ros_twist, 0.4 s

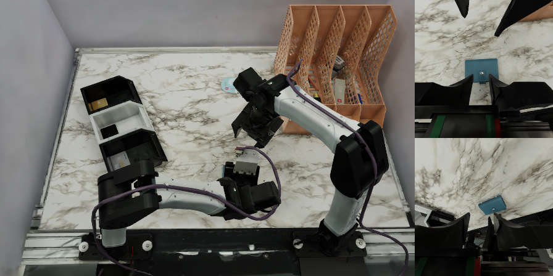R 286 -82 124, 16 2 -99, -62 -78 -12, 61. L 186 -56 67, 83 -13 -54, -15 -99 1, 41. Camera -170 43 955, 49 0 -87, -1 -100 0

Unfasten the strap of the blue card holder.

right_twist: {linear: {x: 0.001, y: 0.016, z: -0.026}, angular: {x: -0.04, y: 0.22, z: -0.11}}
right_gripper: {position: 0.060}
left_twist: {linear: {x: -0.002, y: -0.002, z: -0.003}, angular: {x: 0.00, y: 0.00, z: 0.00}}
left_gripper: {position: 0.040}
